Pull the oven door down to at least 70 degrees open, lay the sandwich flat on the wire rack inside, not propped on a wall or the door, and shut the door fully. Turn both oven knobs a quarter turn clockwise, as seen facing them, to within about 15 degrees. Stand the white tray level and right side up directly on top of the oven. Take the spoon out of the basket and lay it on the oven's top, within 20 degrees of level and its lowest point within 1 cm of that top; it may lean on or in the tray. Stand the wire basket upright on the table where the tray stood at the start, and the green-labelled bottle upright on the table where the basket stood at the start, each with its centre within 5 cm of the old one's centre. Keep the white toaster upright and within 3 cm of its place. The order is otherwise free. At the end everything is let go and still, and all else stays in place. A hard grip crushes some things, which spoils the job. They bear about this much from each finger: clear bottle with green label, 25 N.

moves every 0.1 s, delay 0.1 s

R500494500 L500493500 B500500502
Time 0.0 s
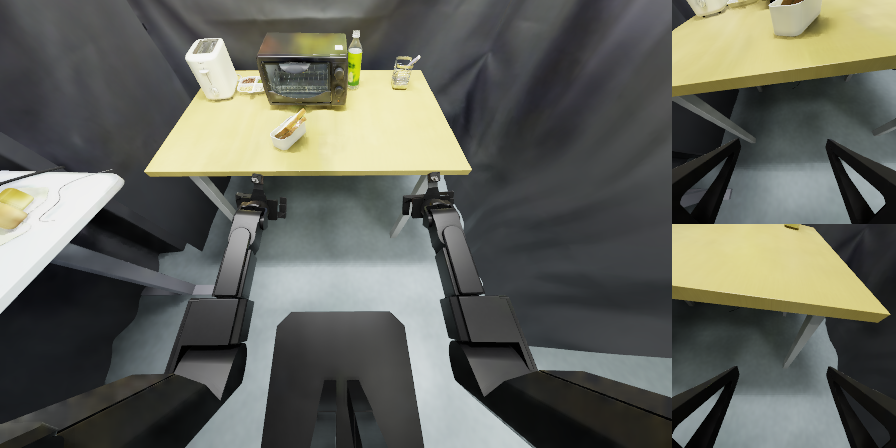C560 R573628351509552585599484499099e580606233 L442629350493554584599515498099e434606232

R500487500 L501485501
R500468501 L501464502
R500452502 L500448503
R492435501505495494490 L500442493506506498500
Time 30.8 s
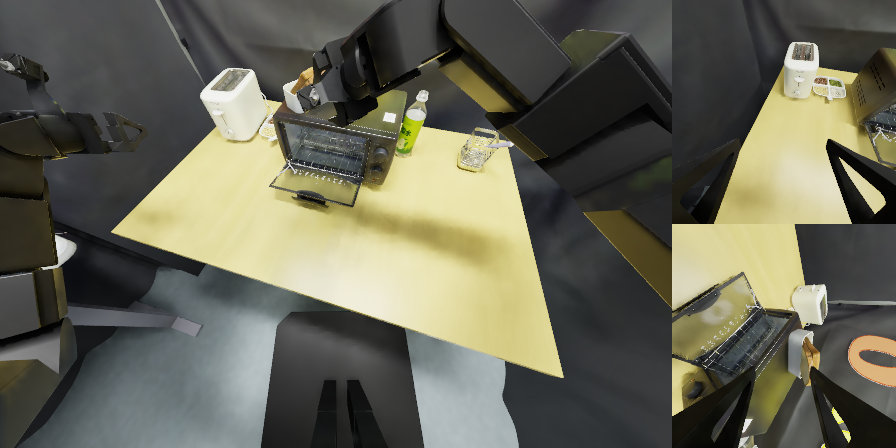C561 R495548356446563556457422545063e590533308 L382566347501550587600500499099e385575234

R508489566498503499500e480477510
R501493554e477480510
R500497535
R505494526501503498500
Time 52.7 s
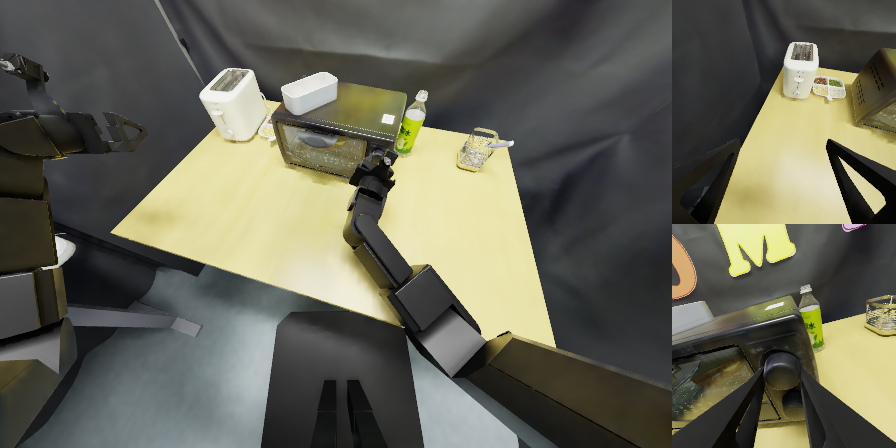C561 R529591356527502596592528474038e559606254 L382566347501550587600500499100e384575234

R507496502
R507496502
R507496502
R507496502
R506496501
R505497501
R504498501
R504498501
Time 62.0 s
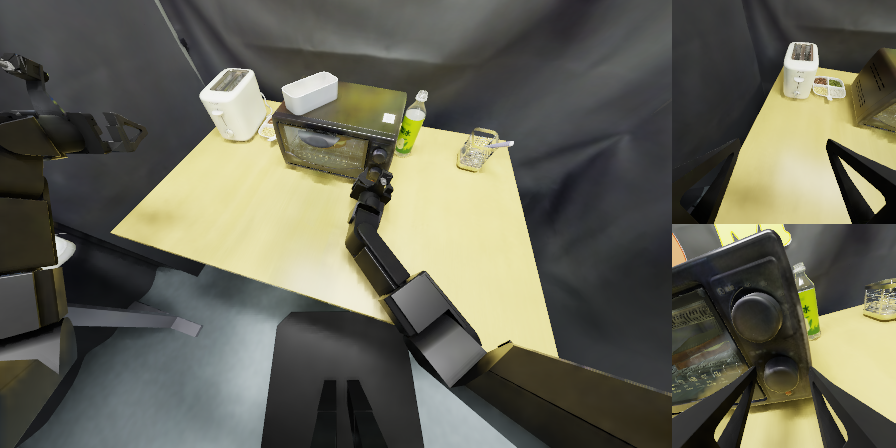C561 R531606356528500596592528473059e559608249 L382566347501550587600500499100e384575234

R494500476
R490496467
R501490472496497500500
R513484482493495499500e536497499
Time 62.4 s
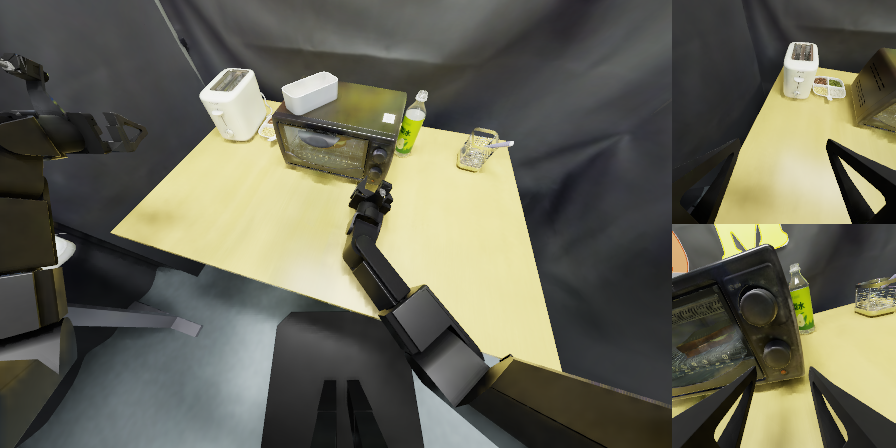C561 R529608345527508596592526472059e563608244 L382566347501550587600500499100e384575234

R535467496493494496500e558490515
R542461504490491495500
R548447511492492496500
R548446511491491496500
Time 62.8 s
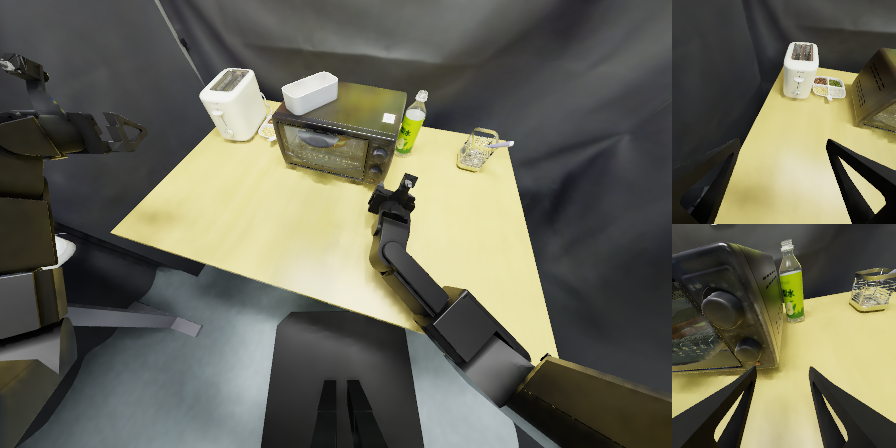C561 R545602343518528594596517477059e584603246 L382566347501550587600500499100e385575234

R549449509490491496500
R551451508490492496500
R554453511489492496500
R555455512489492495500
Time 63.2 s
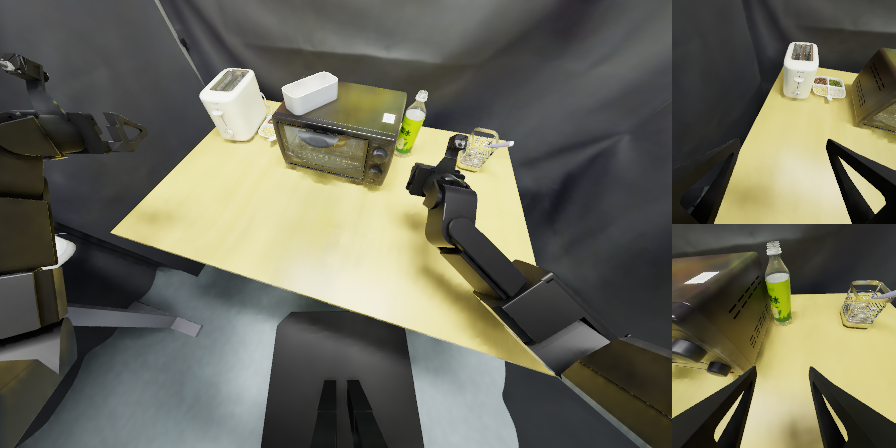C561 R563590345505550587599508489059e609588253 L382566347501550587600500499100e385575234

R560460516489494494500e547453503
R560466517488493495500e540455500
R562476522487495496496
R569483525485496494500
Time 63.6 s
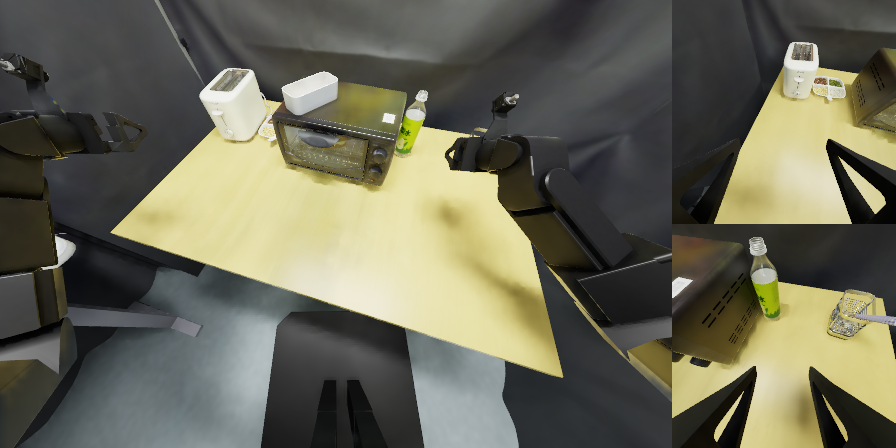C561 R582581349496567574600502504058e626570255 L382566347501550587600500499100e385575234

R569489528485496494494
R570493530485497494500
R568498529483498495494
R566501529483497496500
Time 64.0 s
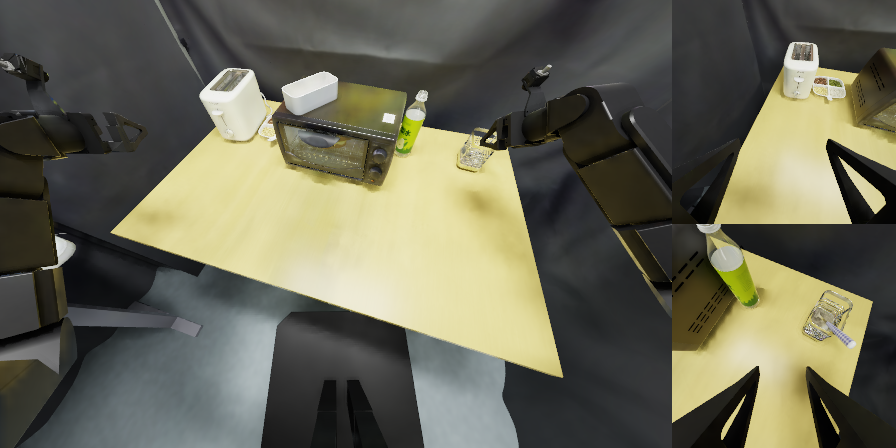C561 R604579359494583555598496517050e633555259 L382566347501550587600500499100e385575234

R558503524485498497500
R553503520487501497500
R533502515491500499500e497475521
R518501513495500501500e497479517
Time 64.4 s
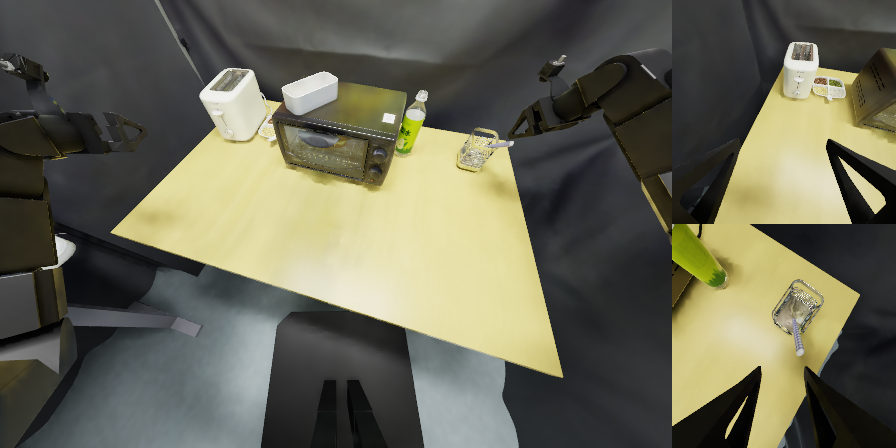C561 R623580366495592539597496522048e633546267 L382566347501550587600500499100e384575234

R509500506497500499500
R506498504
R500497503
R499496503
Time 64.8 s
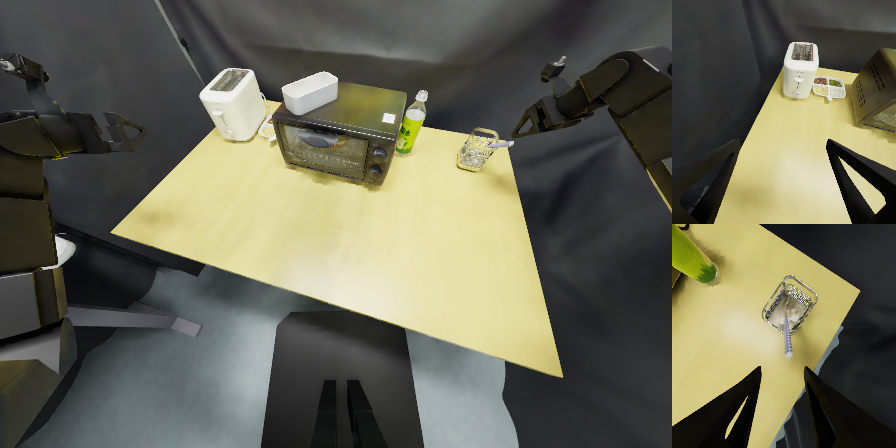C561 R625581366496593537597495523048e632542270 L382566347501550587600500499100e384575234

R499495503
R499495503
R499496503
R499498502
hold
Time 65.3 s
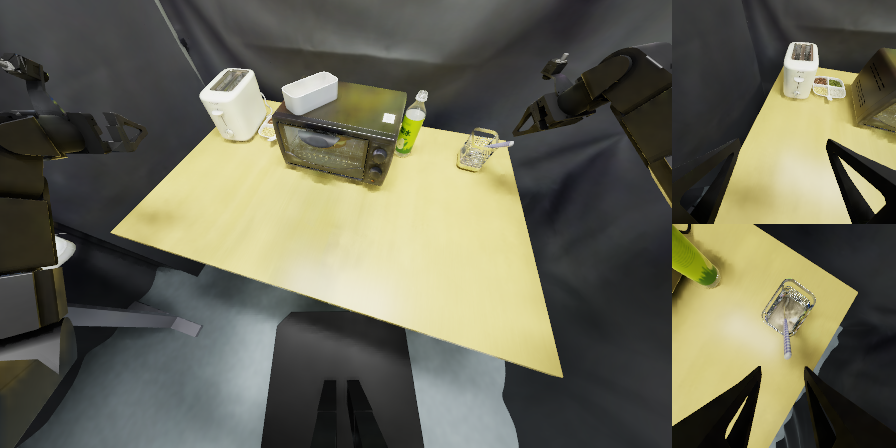C561 R625580367496593537597495523048e632542271 L382566347501550587600500499100e384575234

R498500501
R498500501
hold
hold
hold
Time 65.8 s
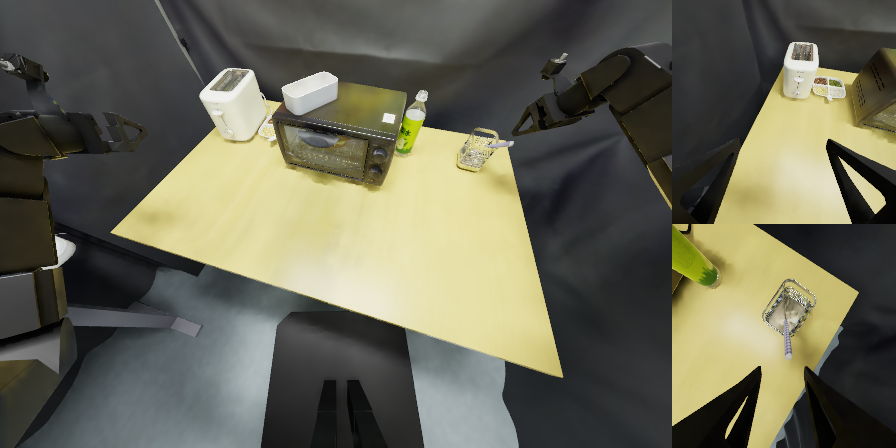C561 R625580367496593537597495523048e632542271 L382566347501550587600500499100e384575234

R501504502500499500500
R502508503500498500500
R505520505500496500500
R508529507500495499500
R508533508
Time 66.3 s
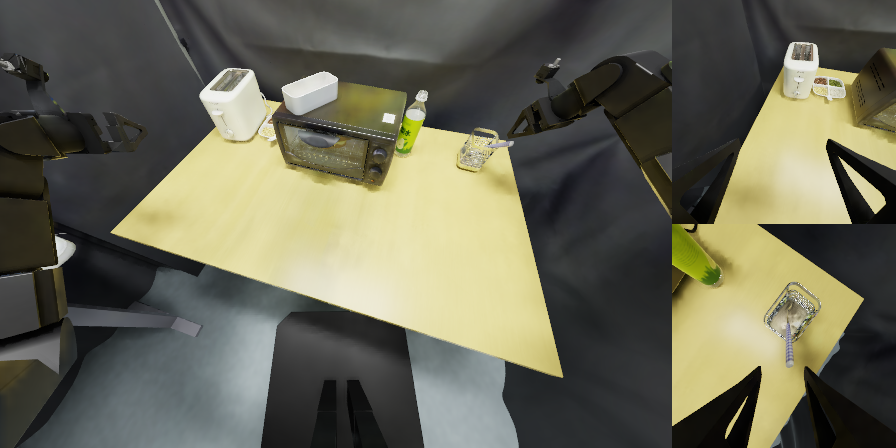C561 R624586370492592539595496530048e630543273 L382566347501550587600500499100e384575234

R505532508
R502523507
R502516504e495499508
R504507502499500499494
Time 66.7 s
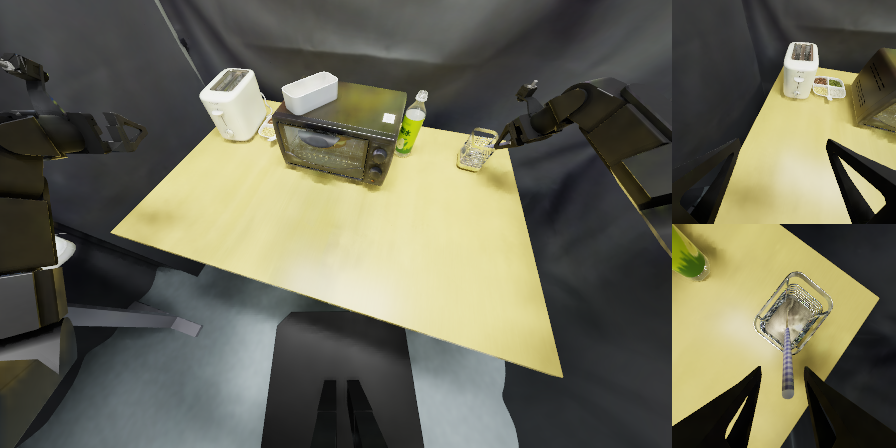C561 R625596373492592538595496529048e628544277 L382566347501550587600500499100e384575234

R505502499499500499494
R503500500500501500488
R501501499500500500488
R501501499500500500488
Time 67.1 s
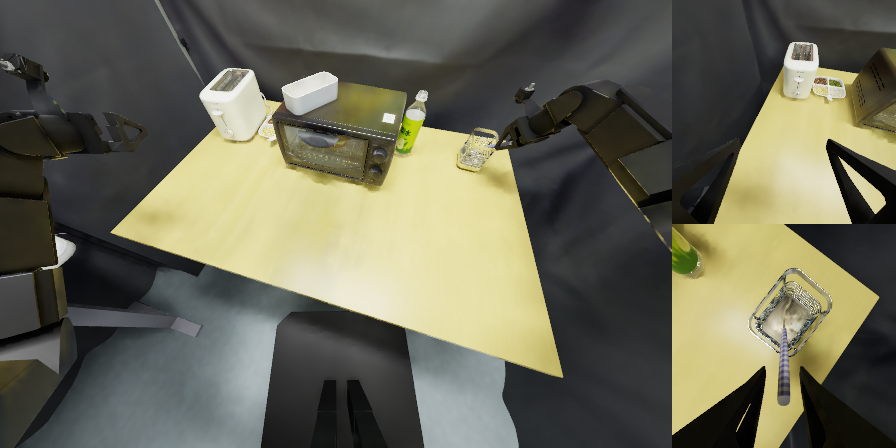C561 R626596373493593537595495529031e627543277 L382566347501550587600500499100e384575234

R501501499500500500488
R501501499500500500488
R501501499500500500488
R501501499500500500490
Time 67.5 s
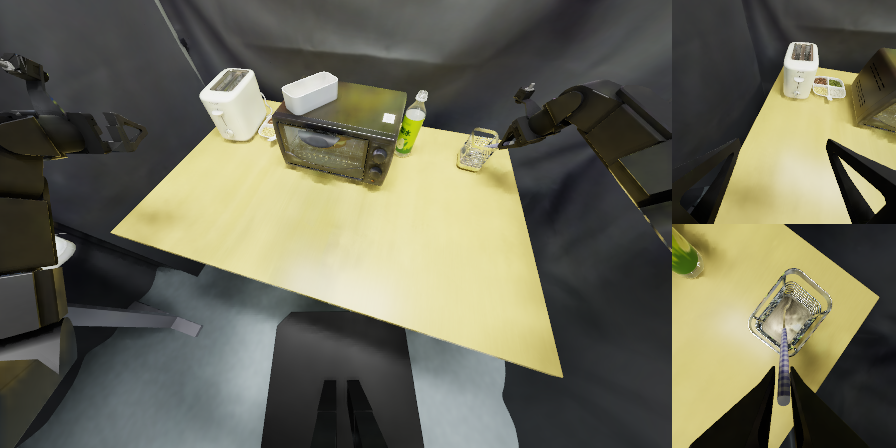C561 R626596373493593537595495529013e627543277 L382566347501550587600500499100e384575234

R502501499500500500492
R501501499500500500493
R501501499500501500495
R501500500500501500495
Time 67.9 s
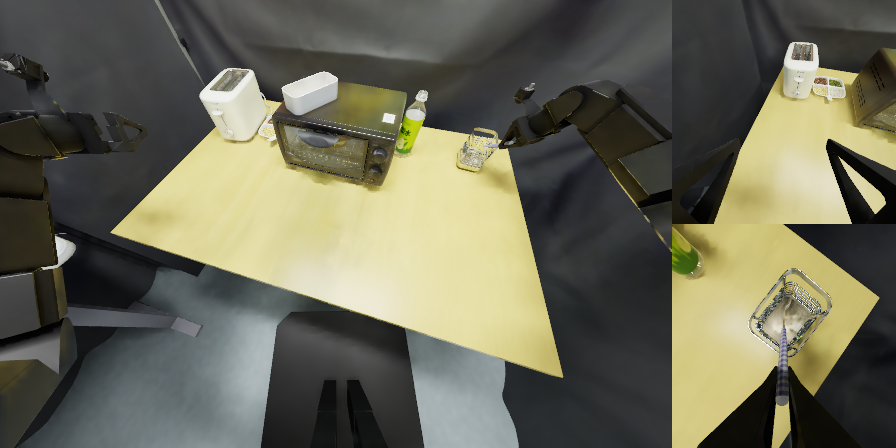C561 R626596373493593537595495529011e627543277 L382566347501550587600500499100e384575234

R500500500500500500504
hold
hold
hold
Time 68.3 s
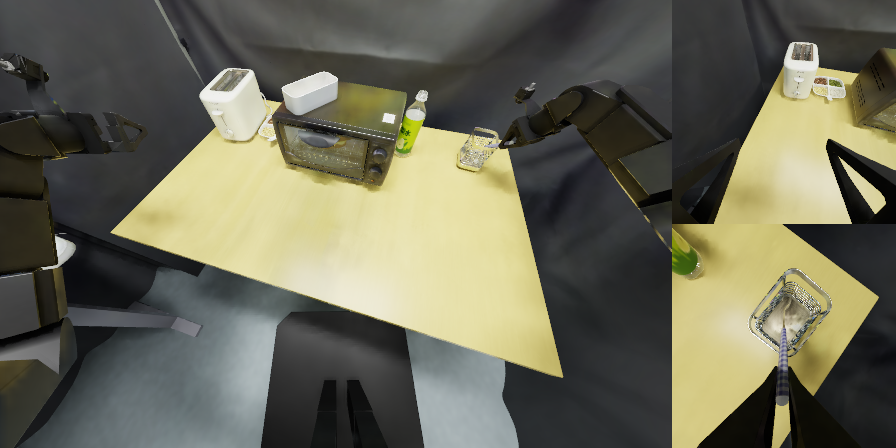C561 R626596373493593537596495529011e627543277 L382566347501550587600500499100e384575234

R500494500
R500488500
R501475496
R503461494
R507444492503500499500
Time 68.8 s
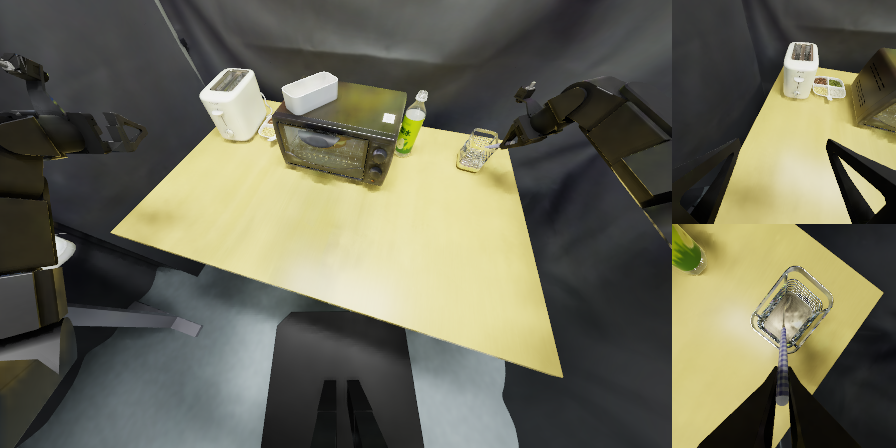C561 R625593371493594534596497529011e628542276 L382566347501550587600500499100e384575234

R506436489504500500500
R504436489513501502500
R504441489521503503500
R503453485526505504500
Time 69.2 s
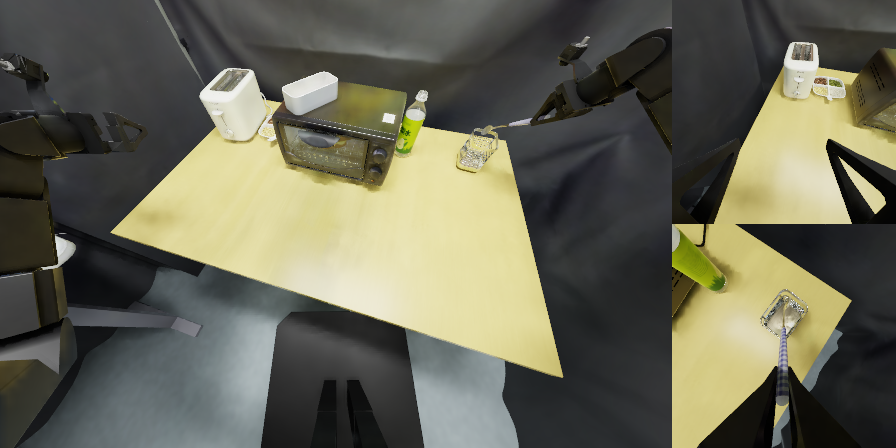C561 R628567367491587549597496524011e636537266 L382566347501550587600500499100e384575234

R500466483528506506500e522497447
R485473484526504505500e516498455
R476474486524504503500
R448485494517500503500
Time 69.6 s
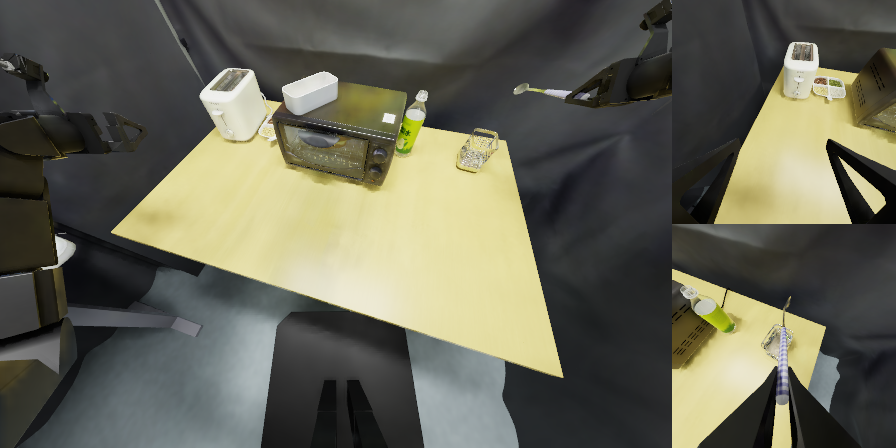C561 R628554363493560580599498510011e642538252 L382566347501550587600500499100e385575234

R431497498508498501500
R418500505505496500500
R414505506503495501500
R415506507503495501500
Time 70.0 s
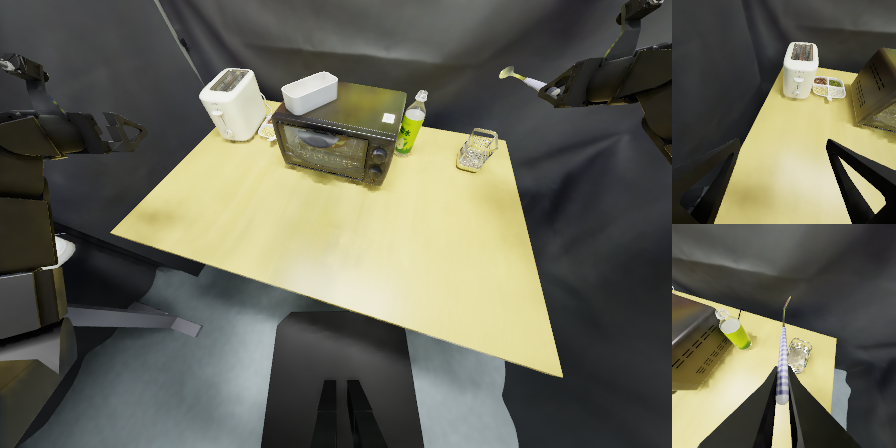C561 R603556363494555583600499508011e638546256 L382566347501550587600500499100e385575234

R418498508505496501500e469532542
R419498508504496501500e464531544
R417500507503496502500
R420499507504497501500
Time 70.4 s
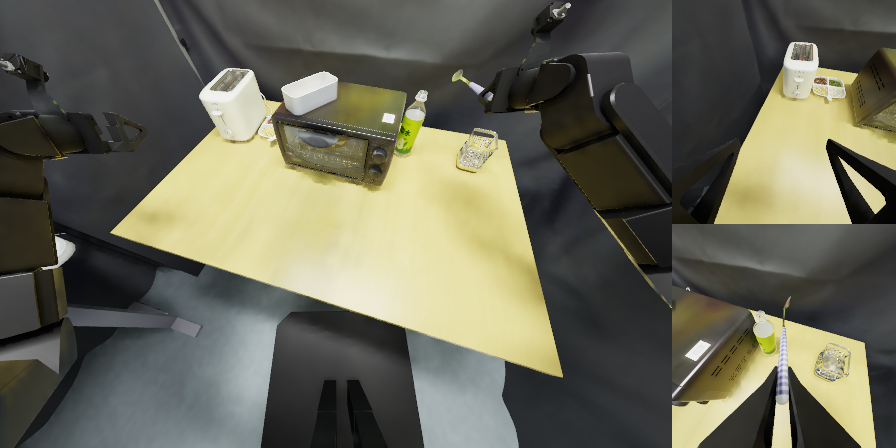C561 R575558366493552585600500508011e625557271 L382566347501550587600500499100e385575234

R421498507504497501500
R421501506503497501500
R422501507503497501500
R434508509e447517530
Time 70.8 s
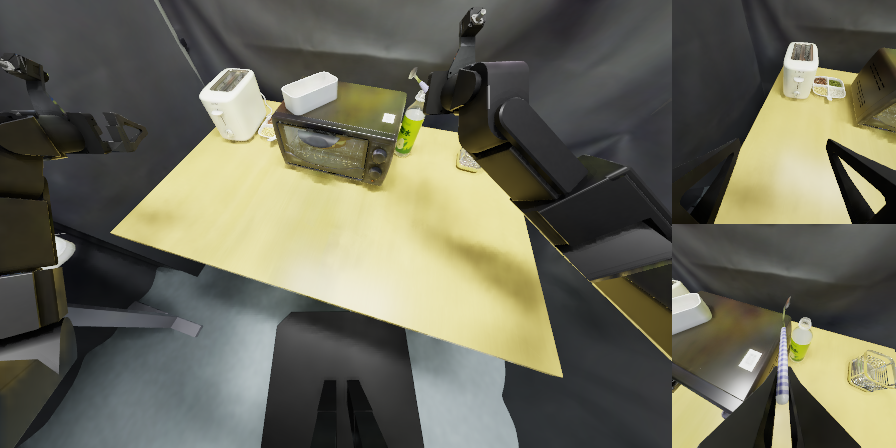C561 R546558368491548587600501510011e607563286 L382566347501550587600500499100e385575234

R445514511501499500500e451518521
R467524510
R482531509
R495534507
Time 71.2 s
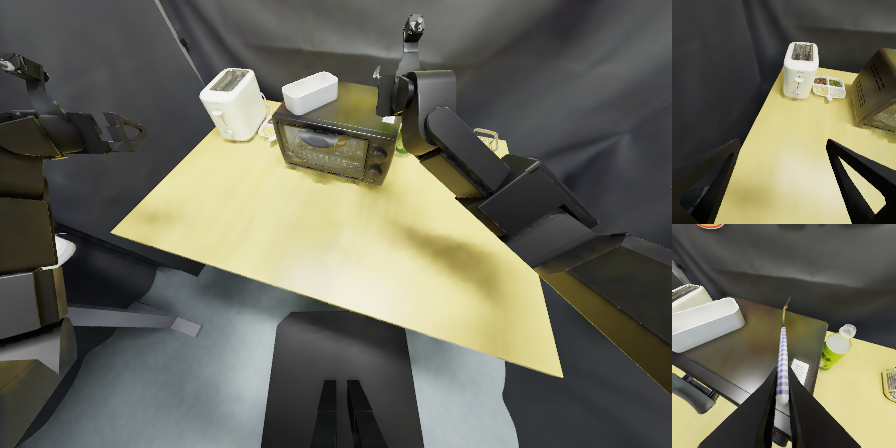C561 R530562372489545589599501511011e593569293 L382566347501550587600500499100e384575234

R495532506
R493526503
R493523502
R495516500
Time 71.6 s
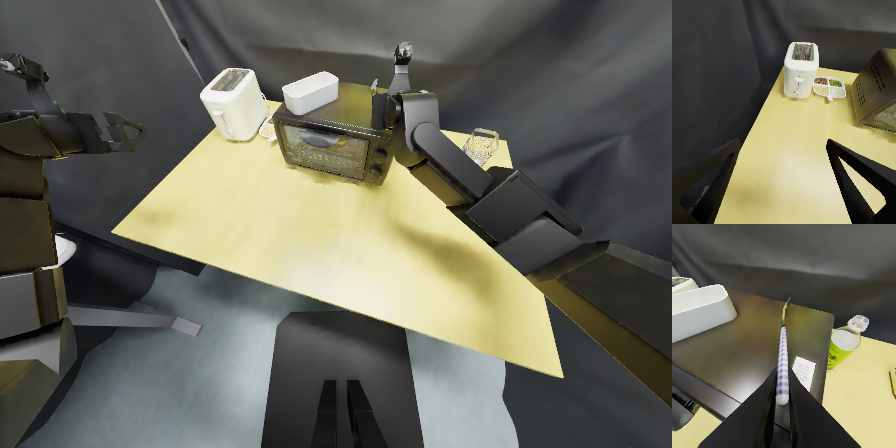C561 R530570375491545589600500510011e591572291 L382566347501550587600500499100e385575234

R496511499
R496507498
R496506498
R496506498
R496506498
R497505499
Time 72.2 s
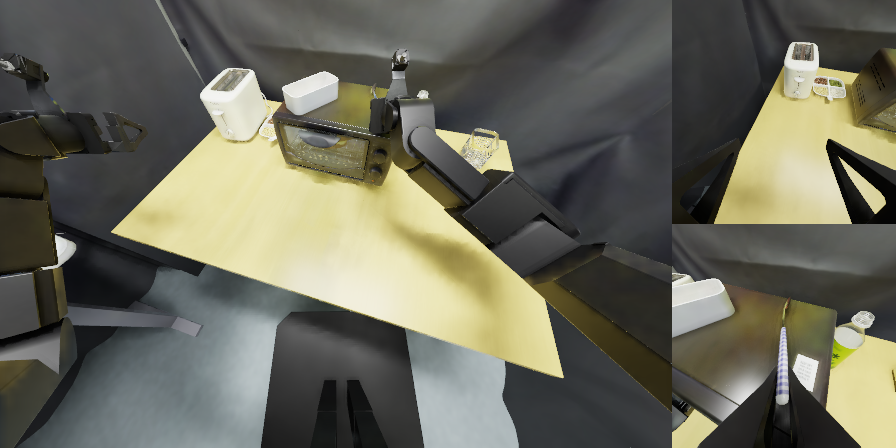C561 R529572375491546588600500510011e591573291 L382566347501550587600500499100e385575234

R498504499
R499504499
R499503500
R500502500
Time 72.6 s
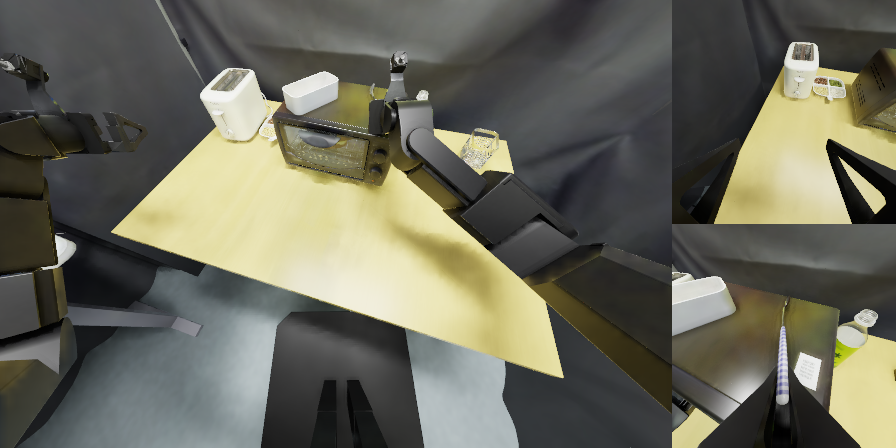C561 R529573374491546588599500510011e590573291 L382566347501550587600500499100e385575234

hold
hold
hold
R500501500500500500530
R500501500500501500530
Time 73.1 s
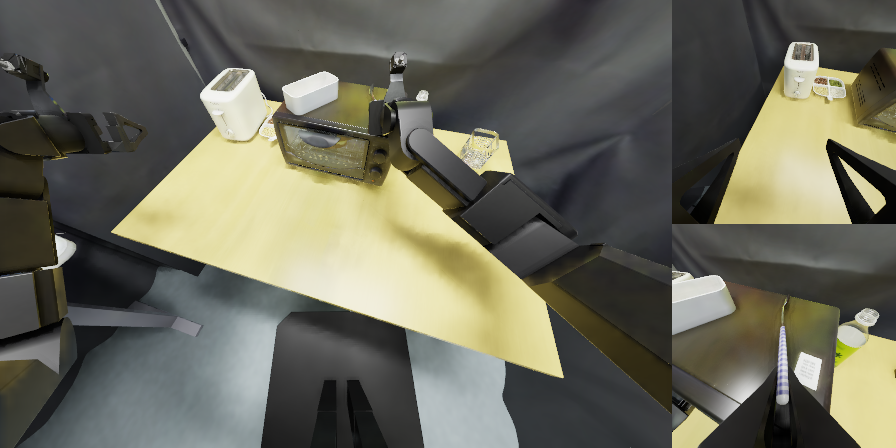C561 R529573374491547588599500510019e590573291 L382566347501550587600500499100e385575234

R500500500501501500520
R500498500
hold
R501498500
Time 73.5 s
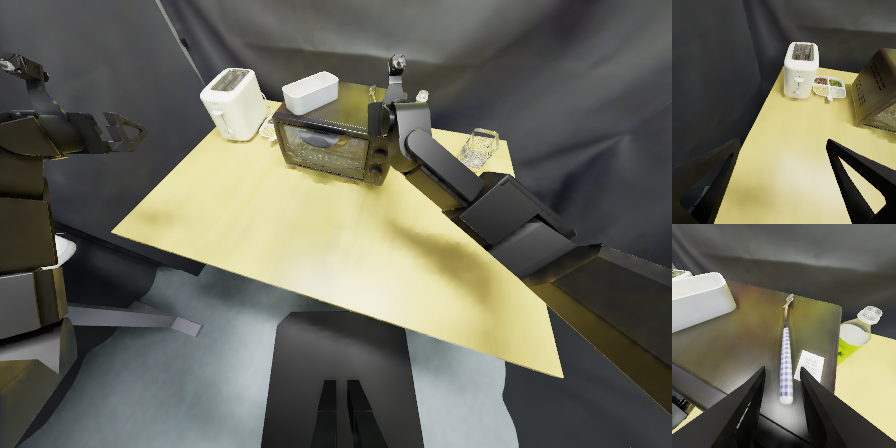C561 R528574374491547588599501510039e590573291 L382566347501550587600500499100e385575234

R501498500
R501493496
R501489492
R502475482
R505463475
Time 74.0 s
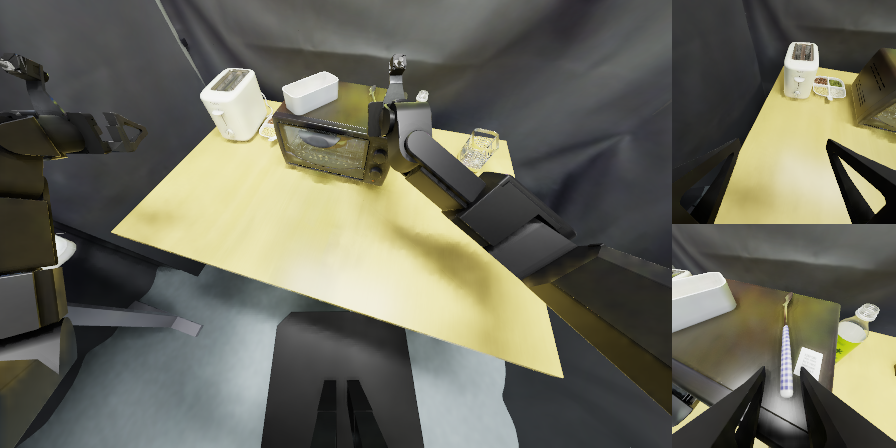C561 R528573370492550586600501509039e591572291 L382566347501550587600500499100e385575234

R518462479501501500505
R529463487501502500505
R549475500499506500512
R563485508497509501510
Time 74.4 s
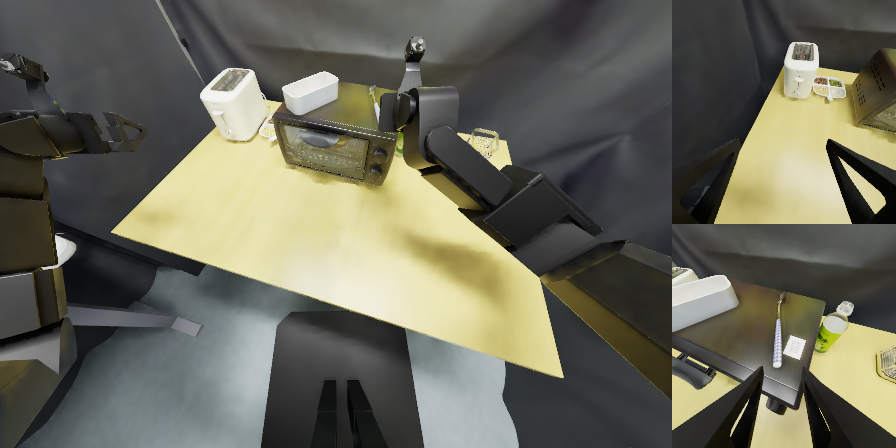C561 R537565363494553585600501507047e599568289 L382566347501550587600500499100e385575234

R573490513495511501515
R576492514494512501510
R578493515493513501515
R578493515493513501510
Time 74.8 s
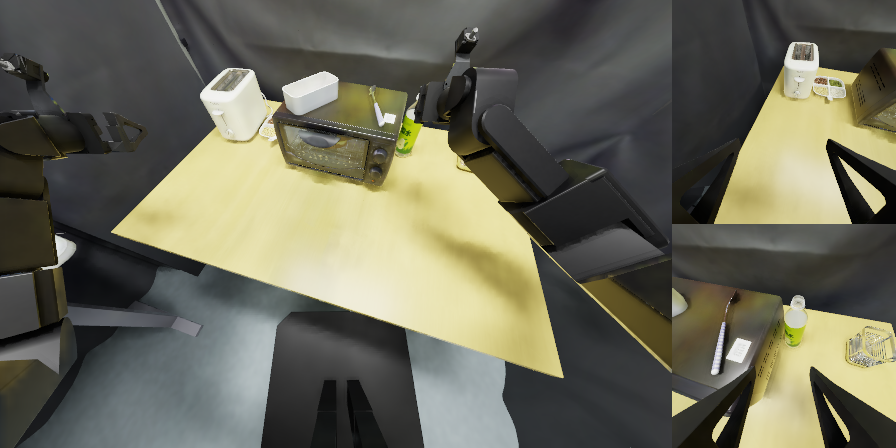C561 R562566367503563578600503494065e611563283 L382566347501550587600500499100e385575234

R578492515494513500515
R579492514494513500510
R579493513493513501515
R580492513493513501510
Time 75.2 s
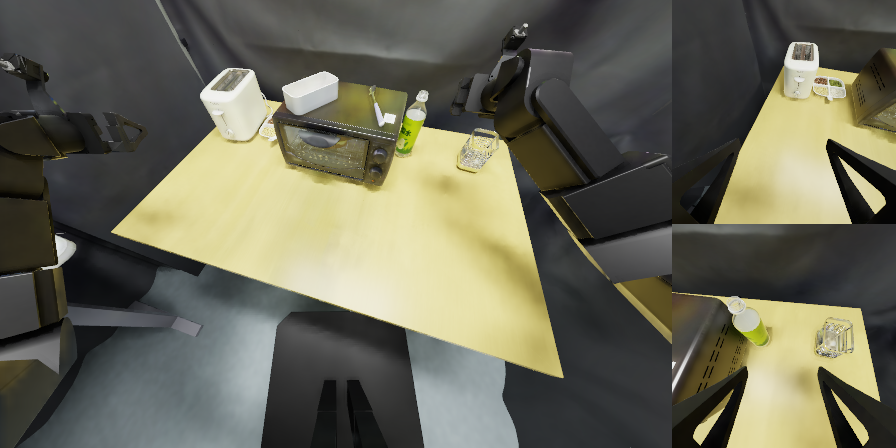C561 R589568372513572569598502480083e620557279 L382566347501550587600500499100e385575234

R577499514493513501514
R575506515494513501509
R558525515495510502507
R545537514497508501500e498501502
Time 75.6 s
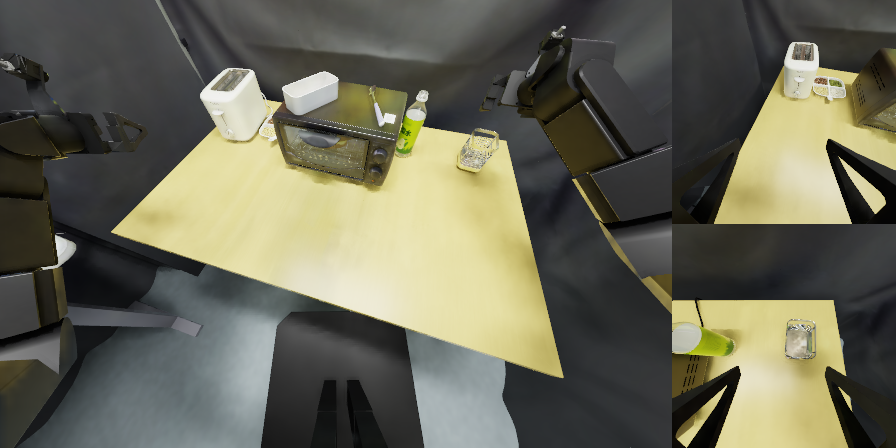C561 R610572377520577560595499470096e623553277 L382566347501550587600500499100e384575234

R526545512498505501500
R512548510498502501500
R500543506497500502500
R502529502498501502500
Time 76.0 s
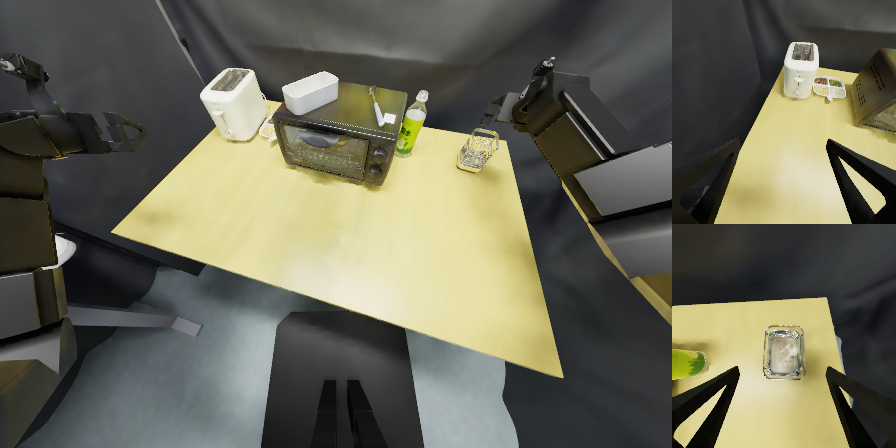C561 R619589382522578558594499465098e621555278 L382566347501550587600500499100e384575234

R504510502
R503503500
hold
hold
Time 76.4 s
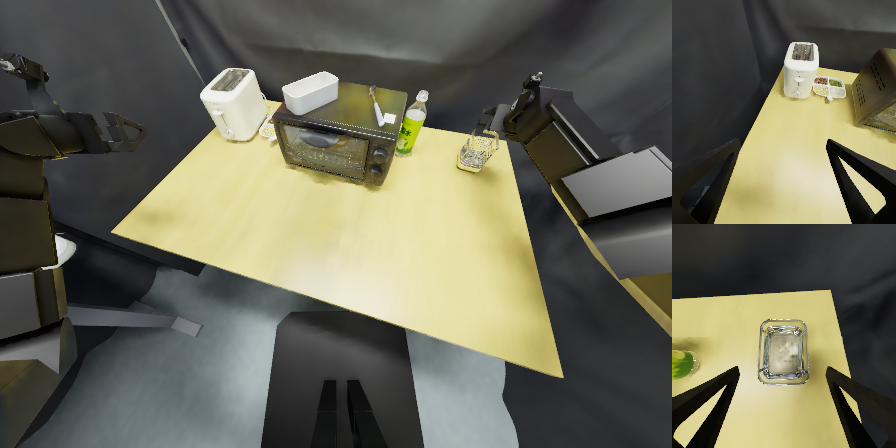C561 R620592382523578558593499464098e620557279 L382566347501550587600500499100e384575234

hold
R500505502
R501509505
R504520510
R507526514
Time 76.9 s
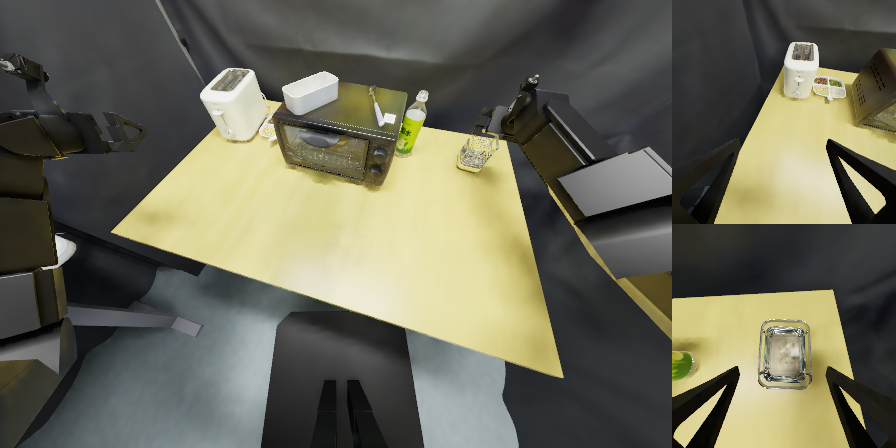C561 R620596384522578559594499466098e618558280 L382566347501550587600500499100e384575234

R510527516
R511521517
R509509516
R507505511
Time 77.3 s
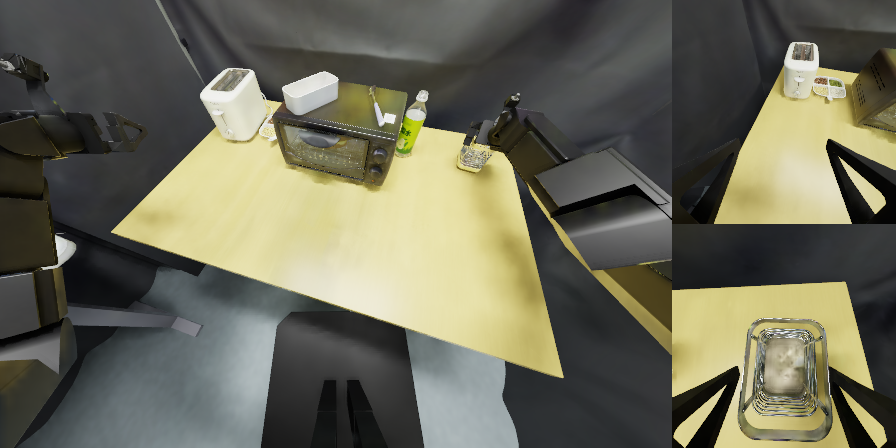C561 R623607389522579558594500465098e613559284 L382566347501550587600500499100e384575234

R505500507500501500495
R503495505500501500495
R501490505501501500492
R499489506502500500492
